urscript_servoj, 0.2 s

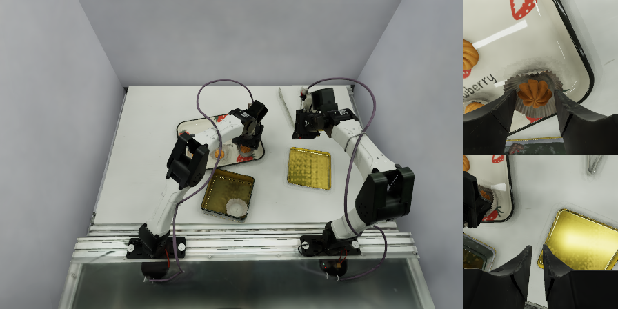R joints 10 89 75 -42 -9 8, 365 -204 168, 51 26 -82, 16 -97 -21, 14. L joints -41 136 116 -49 -9 -20, 400 -25 43, 36 -12 -92, -33 -95 0, 47. Camera -169 45 952, 50 -1 -86, -1 -100 0
servoj([0.1748, 1.5598, 1.3129, -0.7254, -0.1621, 0.1370]) # right
rq_move(211) # right
servoj([-0.7152, 2.3716, 2.0298, -0.8634, -0.1535, -0.3516]) # left
rq_move(113) # left

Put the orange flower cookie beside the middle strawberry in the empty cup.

rq_move(210) # right
servoj([-0.7153, 2.3586, 1.9952, -0.8346, -0.1529, -0.3514]) # left
rq_move(169) # left
